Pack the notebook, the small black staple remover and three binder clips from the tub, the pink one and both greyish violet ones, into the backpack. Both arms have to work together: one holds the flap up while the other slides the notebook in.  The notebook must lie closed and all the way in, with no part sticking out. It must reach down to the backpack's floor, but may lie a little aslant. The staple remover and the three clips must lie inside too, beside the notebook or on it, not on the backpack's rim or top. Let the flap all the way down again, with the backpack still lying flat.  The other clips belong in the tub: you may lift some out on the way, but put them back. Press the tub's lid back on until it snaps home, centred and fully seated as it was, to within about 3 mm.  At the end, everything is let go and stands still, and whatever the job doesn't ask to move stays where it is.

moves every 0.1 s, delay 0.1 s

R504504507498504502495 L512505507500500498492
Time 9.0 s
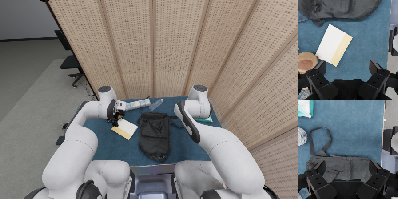C550 R564699358498600499498499400085e562613242 L439698361499600500497500400085e436613244

R509509513495508505495 L525509515500500497492
R512511519494509507500 L533512520500499497494
R507506514496505504500 L520507513
R505504511497505503494 L517505511500500497493
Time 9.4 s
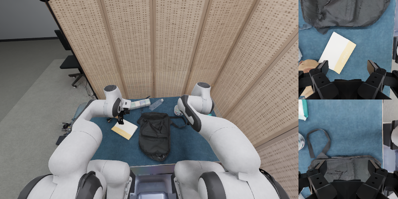C550 R568703363491599492487491401080e562610252 L449702367502600500498500400077e436611251

R506506512496507504494 L522507514500500496493
R512511518494508506500 L531512520499500496494
R508507513496505504500 L521509513
R505505511497505504495 L519506512500499498492
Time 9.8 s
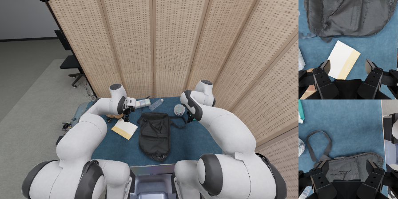C550 R571706369484598487478484404074e563607263 L458706373507600499498500400069e437608260

R506505511496508505495 L523507513501499497492
R511510517494509506500 L532512519500500496493
R508507514496505504500 L520509513
R505505512496505504495 L517506513500499497492
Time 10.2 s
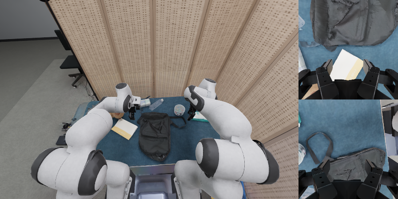C550 R574710374477596483470476408069e565607274 L467710380511599500498500400061e438607269

R506505511495508505495 L523506514500499497492
R512511517494509506500 L532512518500500496494
R508508513497505504500 L521509513
R505504511497505504495 L517506512500499498493
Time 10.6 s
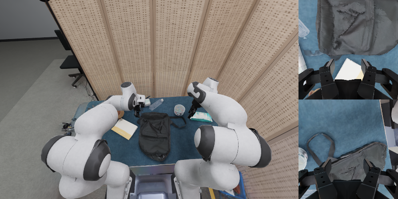C550 R577713379469593480462468413064e567607285 L477713385515599500499501400053e440607278

R506504512495507505495 L523506514500499497493
R512510518494509506500 L533512519499499496495
R508509514496505504500 L520510513
R505505511497505504495 L517506512500500498492
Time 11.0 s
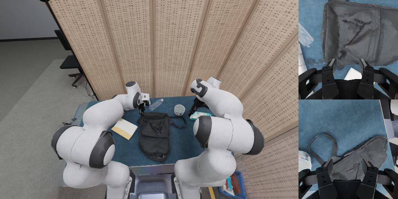C550 R580717385461589477456460420058e569610296 L486717392519598500500500400046e442607287

R506504512496508505495 L523506514501500497492
R512510518494509506500 L533512519500500496494
R509509513496505504500 L521510513
R505505513497505504495 L518506512500499497492
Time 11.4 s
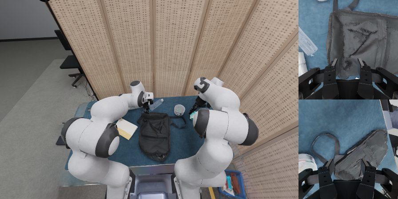C550 R583720390453585476450452428053e572613305 L495720398523597500500500400038e445609296

R506504513496507505495 L522506513500499497492
R512510517494508506500 L532512519499500496494
R509509513496505504500 L521510514
R505505512496505504495 L518506513500499497493
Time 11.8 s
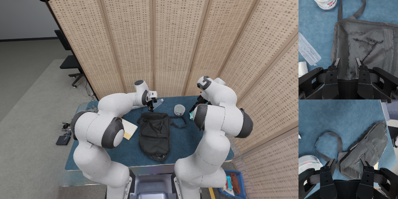C550 R586723395445580476447444436048e575618314 L505724404527596500501500400030e448612304

R506504513495508505495 L522506513501499497493
R511511518494509506500 L532512518500499496494
R508510512497505504500 L522510513
R504506512497505504500 L518506513500500498492
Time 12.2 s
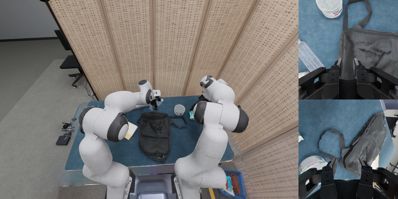C550 R589727401437575477445437446043e579624322 L514727410531595501502500400022e451616312

R504506514496508504500 L522505514500500497492
R510513518494509506500 L532512518499499496492
R507511511496505504500 L521511513
R504507512497505504494 L519507513500500498492
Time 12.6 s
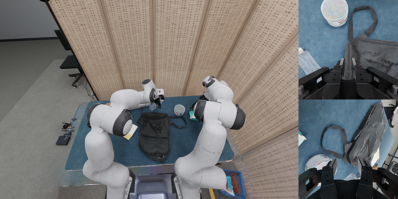C550 R591731406431569479444430456043e583630328 L523731416535594500502500400014e454621320

R502508515496507505494 L523505514500500497492
R506516518494509507500 L532512519500499496494
R506513512496505504500 L521511513
R503509512497505504500 L519508510500500498495
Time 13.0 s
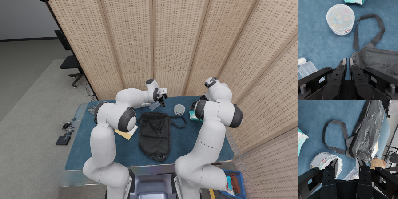C550 R593736411424563482444424467036e587638334 L533734422539592501503500400006e458627327

R501509516495508505500 L524508510500500497495
R504519518494509506500 L532514513499500497500
R505524519494509507500 L531519510
R502516520495509506500 L527516506
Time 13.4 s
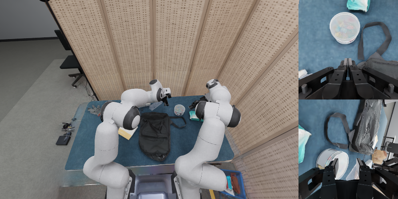C550 R593743418418556487447417481036e591646339 L543739426542591501503499400002e462633332

R502513518496508505500 L524514504
R502509510497505503500 L514510503501499499499
R502508508497504503500 L510508503
R501507509497504503500 L509508501
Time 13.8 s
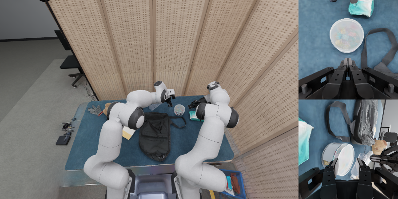C550 R594747423414551492450414490036e595654342 L550744427542591502503500400002e466639336

R501508509498504503500 L513509500
R501508507498503503500 L512508501
R501504506498503502500 L507505502
R501504506499502502500 L505504502
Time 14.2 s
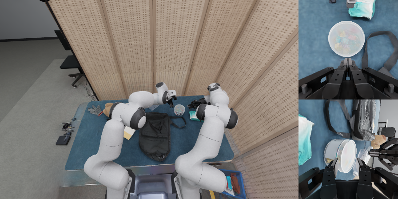C550 R594750426412548495452412495036e596658343 L555746427543590502503500400002e468642337

R501505505499502502500 L505506501
R501505505498502502500 L506506500
R501504505498502502500 L507505501
R500502504 L505503501
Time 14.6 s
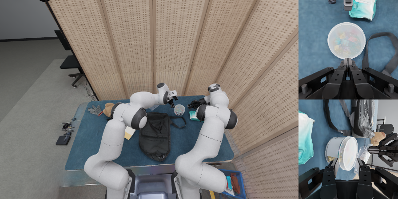C550 R594752428411546497454411499036e598661343 L558748427543590501503500400002e469644338

L502502502
hold
hold
hold
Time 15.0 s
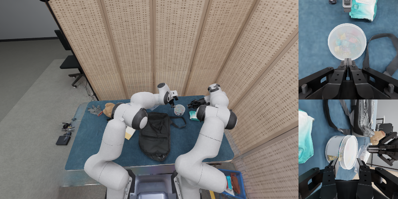C550 R594752428411545497455411499036e598662344 L558749427542591502503500400002e470645338

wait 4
R496505500 L505504500
R492509500500501499500 L511507501
R489512500 L515510501
R488511500 L515509502
R489508500501500499500 L509508502
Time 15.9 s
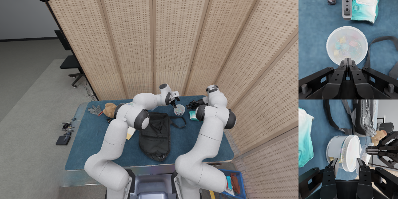C550 R590756428411546497454411500036e596662344 L563752428542591502503500400002e473649339

R490509500 L505507502
R494505500 L501504501
R496501500 L500503501
R496499500 L500503500
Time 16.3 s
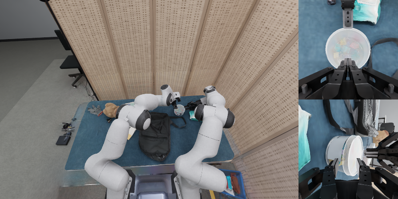C550 R588758428411546497454411499036e595662345 L564754428542591501503500400002e474651340

R494499499 L500505499
R493501500 L501505499
R497500500 L501505499
L500507498
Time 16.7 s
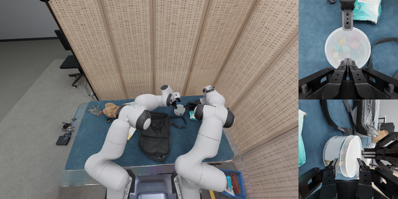C550 R586758428411546497454411499036e594661345 L564755428542591502503500400002e474652340

L500509498
L501511497
L501513497
L501514496
L501514496
L501514496
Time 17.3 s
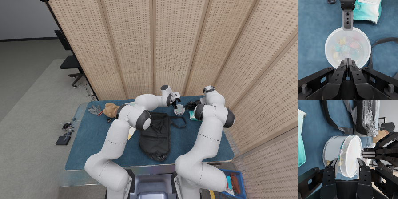C550 R586758428412547498453412499036e594660345 L564756428542591502504500400002e474652340

L501514496
L501514496
L501514496
L501514496
L501514496
L501514496
L501515496
R499499500 L501516496
R500498500 L501516496
R500497500 L501516496
R500495500 L501516496
R500493500 L501516496
R500492500 L501516496
R499491500 L501516496
R499489500 L501516495
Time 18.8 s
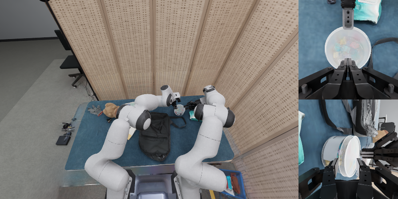C550 R586756428412547498453412499037e594658344 L564756428542591502504501400002e474652340

R499488500 L501516495
R499491500 L501516495
R500500500 L500500500
R500500500 L500500500
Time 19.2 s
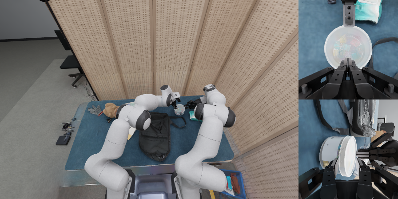C550 R585754428412547497453412499036e593657344 L564755428542591502504501400002e474652340

R500498501
R501496501
R501498501
hold
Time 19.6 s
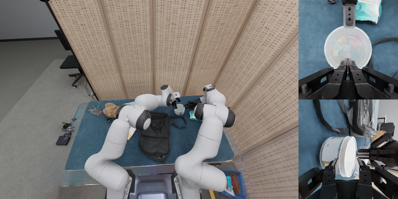C550 R585754428412546497454411499036e593657344 L564755428542591502503500400002e474652340

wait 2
R502502501 L499499499
R502505501 L498496499
R502507501 L498496499
R501508501 L498497499
R501507502 L500497500
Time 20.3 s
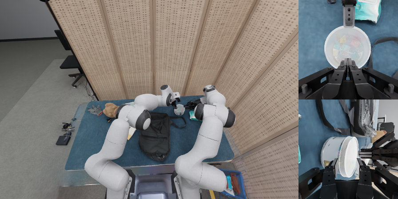C550 R585756428411546497454411499036e594659344 L564755428542591502503500400002e474651340

R501507502 L500498500
R501505501 L500497500
R501502501 L500497500
L500498500
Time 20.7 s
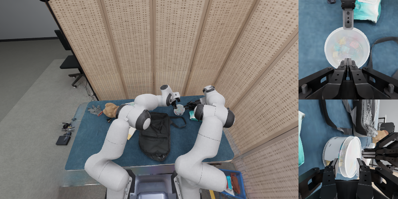C550 R586758428411546497454411499036e594660345 L564755428542591502503500400002e474651340

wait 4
R500502501 L499501501
R499503501 L498502501
R499502501 L498504501
L499505500
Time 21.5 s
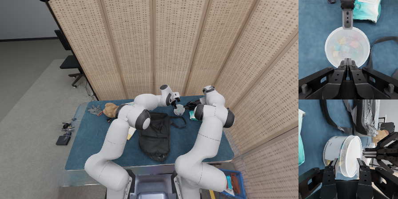C550 R585758428411546497454411499036e594660345 L563755428542591502503500400002e473651340

L501505500
L501505499
L501507499
L501509498
L501510498
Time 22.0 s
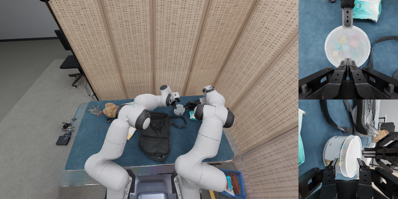C550 R585758429411546497454411499036e594660345 L563755428543590502503500400002e473651340

L501512497
L501514497
L501515496
L501515496
L501515496
L500515496
L500515496
L500515496
L501515496
L501515496
L500515496
R500499500 L500516496
R500498500 L500516496
R500497500 L500516496
R500497499 L500516496
R500497499 L500516496
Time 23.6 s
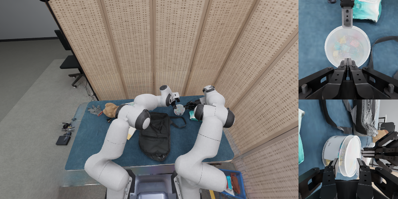C550 R586758429412547497453412499036e594660345 L563756428543590502503501400002e473651340

R499497499 L500516496
R499496500 L500516496
R499496500 L500516496
R499495500 L501516496
R499494500 L500516496
R499493499 L500516496
R499493499 L500516496
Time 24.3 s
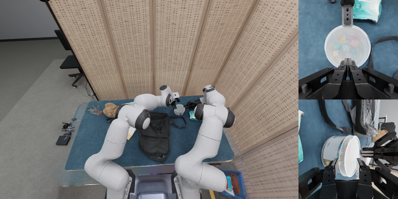C550 R586757429412547497453412499036e594659344 L563756428543590502503501400002e473651340

R499491500 L500516496
R498491500 L500516495
R498492500 L500516495
R498494499 L500516495
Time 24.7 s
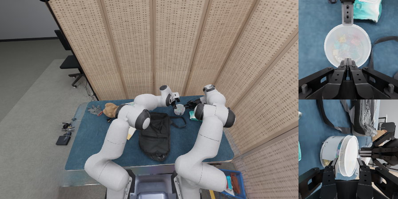C550 R586755429412547498453412499036e594658344 L563756428543590502504501400002e473651340

R498495499 L500516495
R498496499 L500516495
R498496500 L501516495
R498496500 L501516495
R498496500 L501516495
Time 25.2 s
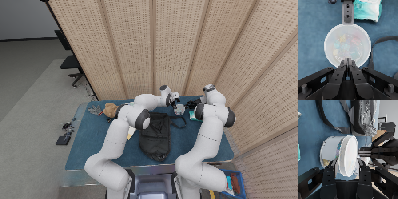C550 R586755429412547497453412499036e594658344 L563756428543590502504501400002e473651340

R499497500 L501516495
R501502500 L499516495
R501505500 L498516495
R501503500 L498516495
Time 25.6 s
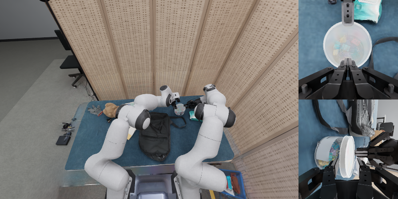C550 R585754428411546497454411499036e593657344 L564756428544590503504501400002e473651340

L498516495
L498516495
L498516495
L498516495
L500507498
L503499501
R499499501500500505500 L496486501
